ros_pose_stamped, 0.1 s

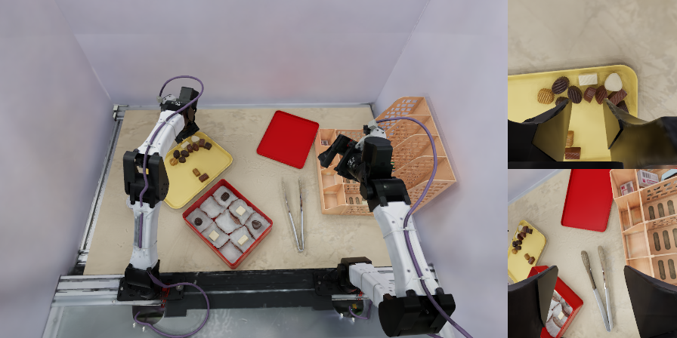R 309 -261 251, 82 11 -56, -17 -89 -42, 87. L 529 241 89, 43 34 -84, 65 -76 2, 43. Camera -144 10 979, 51 -3 -86, -3 -100 2
right_pose: {position: {x: 0.3086, y: -0.2613, z: 0.2514}, orientation: {x: -0.865, y: 0.176, z: -0.444, w: 0.155}}
right_gripper: {position: 0.0866}
left_pose: {position: {x: 0.5290, y: 0.2406, z: 0.0894}, orientation: {x: -0.898, y: -0.333, z: -0.272, w: 0.091}}
left_gripper: {position: 0.0433}

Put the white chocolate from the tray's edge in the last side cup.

right_pose: {position: {x: 0.3087, y: -0.2611, z: 0.2514}, orientation: {x: -0.864, y: 0.176, z: -0.445, w: 0.155}}
left_pose: {position: {x: 0.5416, y: 0.2519, z: 0.0646}, orientation: {x: -0.888, y: -0.353, z: -0.273, w: 0.111}}
left_gripper: {position: 0.0437}
